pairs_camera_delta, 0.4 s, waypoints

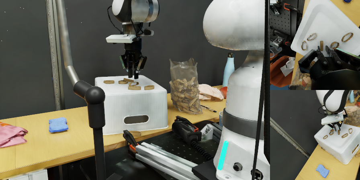R -8 -64 940, 1 97 24, -76 -16 63, 31. Camera 372, 0 -97 -25

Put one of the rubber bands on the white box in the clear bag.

position x=+0 y=+35 z=+11 rotation rx=+0.1 ry=-0.4 rz=+0.1 grip=+1
